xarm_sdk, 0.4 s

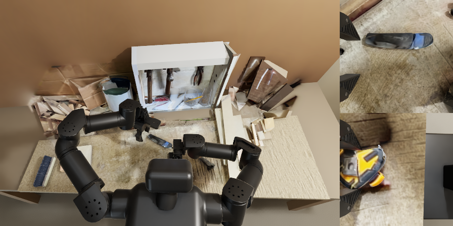R 257 -34 13, -9 0 -100, -4 100 0, 70. L 439 157 98, 0 0 -100, -91 42 0, 64. Camera -119 -9 1181, 56 1 -83, 3 -100 1
right.set_servo_cartesian([257.1, -33.7, 12.5, 179.9, -5.2, -177.8])
right.set_gripper_position(550)
left.set_servo_cartesian([438.5, 156.6, 97.7, 179.8, 0.0, -115.1])
left.set_gripper_position(501)

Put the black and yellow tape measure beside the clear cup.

right.set_servo_cartesian([264.7, -34.9, 53.4, 179.3, -4.7, -179.2])
right.set_gripper_position(232)
left.set_servo_cartesian([438.6, 156.5, 97.7, 179.7, -0.1, -115.1])
left.set_gripper_position(507)
